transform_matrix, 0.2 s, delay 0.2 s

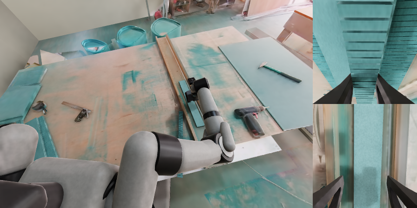R 510 -361 66, 33 11 -94, 28 -96 -1, 59. L 150 686 67, 20 20 -96, -70 72 0, 28. Camera 41 -221 733, 53 12 -84, 8 -99 -9
right matrix: 0.899 0.283 0.335 0.510 0.262 -0.959 0.107 -0.361 0.351 -0.009 -0.936 0.066; gripper: 0.059
left matrix: -0.688 -0.697 0.204 0.150 -0.668 0.717 0.198 0.686 -0.285 0.000 -0.959 0.067; gripper: 0.028

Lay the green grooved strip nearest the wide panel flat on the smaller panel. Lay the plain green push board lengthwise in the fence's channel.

right matrix: 0.899 0.280 0.337 0.507 0.263 -0.960 0.097 -0.367 0.351 0.001 -0.936 0.069; gripper: 0.060
left matrix: -0.688 -0.694 0.211 0.149 -0.666 0.720 0.197 0.686 -0.289 -0.005 -0.957 0.063; gripper: 0.014
